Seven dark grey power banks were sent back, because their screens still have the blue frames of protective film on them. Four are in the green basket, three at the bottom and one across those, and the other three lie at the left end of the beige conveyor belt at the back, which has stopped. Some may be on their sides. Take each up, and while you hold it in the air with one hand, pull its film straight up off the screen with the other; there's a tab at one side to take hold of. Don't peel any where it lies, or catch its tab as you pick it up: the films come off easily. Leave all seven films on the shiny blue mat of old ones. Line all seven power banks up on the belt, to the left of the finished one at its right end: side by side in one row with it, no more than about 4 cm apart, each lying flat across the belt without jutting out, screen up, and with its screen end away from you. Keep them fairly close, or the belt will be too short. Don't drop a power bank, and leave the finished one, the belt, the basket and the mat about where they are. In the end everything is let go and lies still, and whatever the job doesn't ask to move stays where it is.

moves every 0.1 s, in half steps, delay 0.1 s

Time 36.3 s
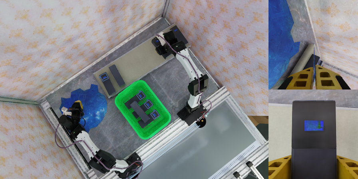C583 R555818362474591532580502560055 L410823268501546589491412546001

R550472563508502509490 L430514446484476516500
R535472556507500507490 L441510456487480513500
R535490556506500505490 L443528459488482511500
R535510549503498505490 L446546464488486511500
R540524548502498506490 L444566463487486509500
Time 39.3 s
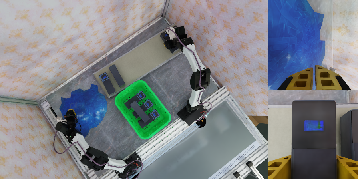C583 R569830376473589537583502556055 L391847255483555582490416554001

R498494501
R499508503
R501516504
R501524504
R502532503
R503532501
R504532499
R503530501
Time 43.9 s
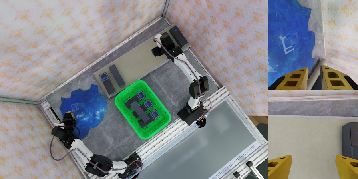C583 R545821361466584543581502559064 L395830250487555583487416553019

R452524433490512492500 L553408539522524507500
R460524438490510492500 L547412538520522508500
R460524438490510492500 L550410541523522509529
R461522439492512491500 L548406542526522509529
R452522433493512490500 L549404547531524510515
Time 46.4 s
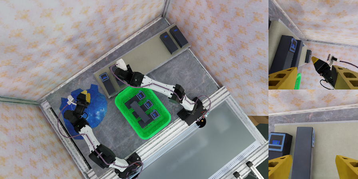C583 R482816319459578547583510555064 L429807283535512593500401513051

R498574465495510472500 L525462519516512506500
R504574466495508472500 L524468518513512505500
R514572471497508471500 L520468515513510505500
R521570478497508471500 L515472512511508505500
R521570481497508471500 L513472508511508505500
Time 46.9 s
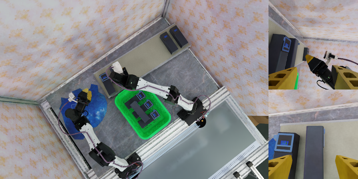C583 R476817315460578547584510554064 L432805286539508592500400508051

R521572481497506471500 L514472510509508506500
R517574479498506472500 L515472512509508506500
R518576476497504471500 L515474512509508506500
R518572476498504472500 L517476510511508505500
R520568479496506473500 L513478508508506504500
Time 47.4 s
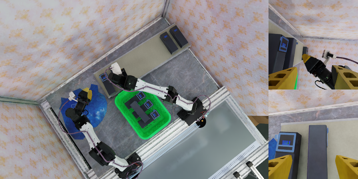C583 R474819313460579548584510554064 L433804287541506591500400506051

R525568483498506472500 L512478507508506504500
R527566486498506472500 L511478505506506505500
R529568485498506472500 L508478504506506505500
R529568485498504472500 L508478504506504505500
R529568485498504472500 L508480504506504505500
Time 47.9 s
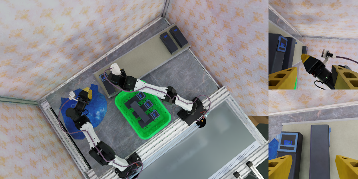C583 R473819313461579548584510553064 L433803288542505591501400505051

R527562486496504473500 L508486504505504504500
R527546489497504478500 L507488503505504504500
R521524495498502487500 L503492501
R514498500
R507490503
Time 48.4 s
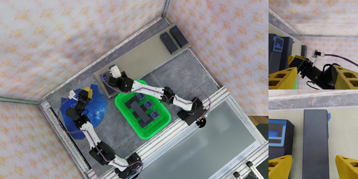C583 R476828311471583547586501552064 L434801288544503590503400502051

R506490501
R506490501
R504490499
R503486501
R499480503
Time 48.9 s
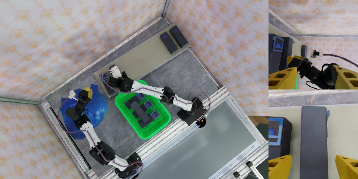C583 R477830311473584547586499552064 L434801288544503590503400502051

R498478501
R498478501
R498482501
R497492502
R497500502
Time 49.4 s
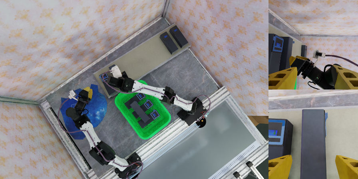C583 R477827311471583547586500552064 L434801288544503590503400502051

R497504502
R496504501
R496504501
R496504501
R495514503
R496524505
R495536506
R496540505
R493524504
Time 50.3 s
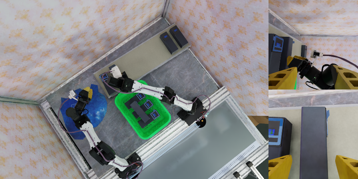C583 R477830311472583547586500552064 L434801288544503590503400502051

R492520506
R493518507
R495522506
R497520507
R497524507499500498491
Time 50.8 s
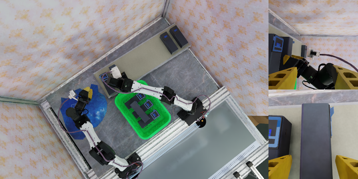C583 R476833311471583548586501552064 L434801288544503590503400502051

R498526508499500498491
R498524508499500498495
R500524507
R502524506
R502524503
